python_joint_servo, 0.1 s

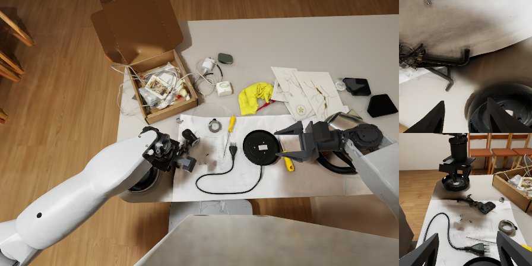R joints 23 -47 4 115 -26 2 68, 330 -170 219, 0 97 -25, 100 0 0, 60. L joints -1 48 -38 -124 -55 27 89, 307 178 93, 0 -1 -100, -92 38 0, 42. Torso joints -236. Base. Head 0 70. Camera 161 61 780, 34 1 -94, 1 -100 -1
right.servo_j([0.394, -0.814, 0.068, 2.004, -0.462, 0.030, 1.191])
right.gripper.move(0.060)
left.servo_j([-0.022, 0.830, -0.670, -2.169, -0.966, 0.472, 1.547])
left.gripper.move(0.042)
torso.move(-0.236)
base.move(0.000, 0.000, 0.000)
head.move(0.000, 1.230)

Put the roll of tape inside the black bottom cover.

left.servo_j([0.042, 0.828, -0.748, -2.143, -0.949, 0.470, 1.546])
left.gripper.move(0.049)
